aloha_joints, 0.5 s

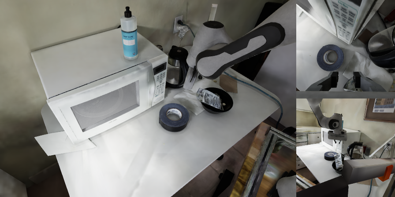R joints -20 15 22 -127 -5 148 16, 580 26 216, 14 6 -99, 56 -83 3, 29. Camera 195 552 764, 54 -41 -73, -60 -80 0
[-0.354, 0.260, 0.390, -2.209, -0.080, 2.588, 0.277, 0.37]

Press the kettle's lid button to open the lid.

[-0.433, 0.432, 0.353, -1.786, 0.002, 2.442, 0.230, 0.00]
